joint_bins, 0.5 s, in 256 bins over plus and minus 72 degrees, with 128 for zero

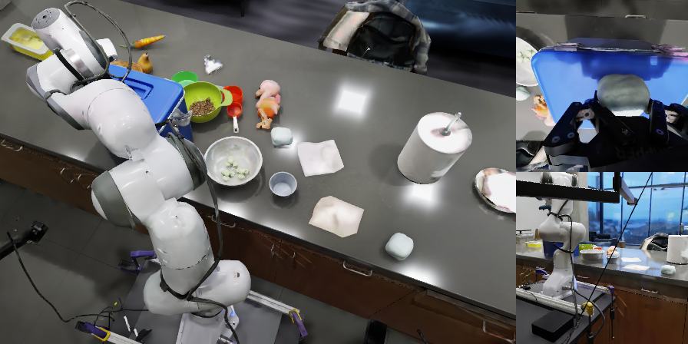R joints 28 12 25 -90 -17 109 57, 457 476 313, 22 -2 -97, 2 100 -2, 70. Camera -138 -203 1141, 49 16 -86, 32 -95 0

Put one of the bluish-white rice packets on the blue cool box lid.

128 128 128 128 128 128 128 89
